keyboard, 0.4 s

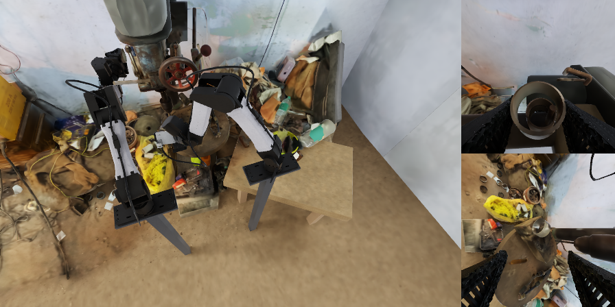R -261 803 616, -53 63 57, -13 -72 68, 92. L -518 642 962, 7 -5 100, 0 -100 -5, 63. Camera 1240, 0 84 54, 100 0 0

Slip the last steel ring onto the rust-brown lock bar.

L> x41
